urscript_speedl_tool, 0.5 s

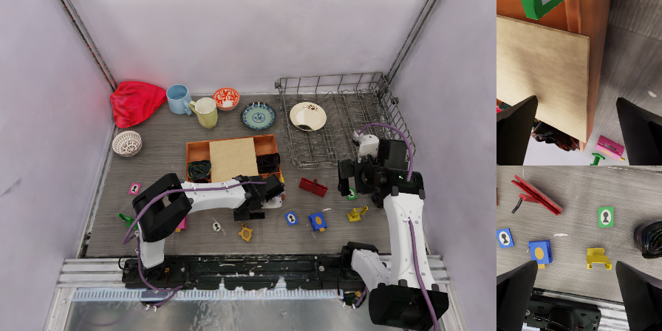R 306 784 382, -11 82 56, 98 0 19, 85. L -56 933 401, -7 90 44, 7 44 -89, 85. Camera 978, -2 87 50, 100 2 0

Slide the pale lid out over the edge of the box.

speedl(in_tool([0.000, 0.000, 0.000, 0.00, 0.00, 0.00]), a=5) # right
rq_move(0) # right
speedl(in_tool([0.000, 0.046, -0.020, 0.00, 0.00, 0.00]), a=5) # left
rq_move(0) # left
